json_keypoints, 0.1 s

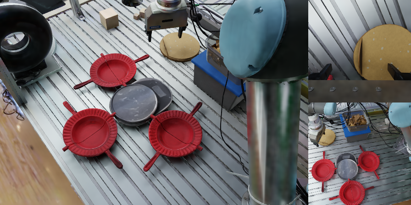R 708 -154 66, 0 0 -100, -49 -87 0, 108. Camera 141 399 729, 44 -39 -81, -65 -76 2
{"arm": {"points": [707.5, -154.3, 186.1, 738.7, -98.3, 66.1, 676.5, -210.3, 66.0]}}

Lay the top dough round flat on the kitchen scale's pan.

{"arm": {"points": [707.8, -154.8, 185.8, 738.2, -100.2, 65.9, 677.5, -209.2, 65.8]}}
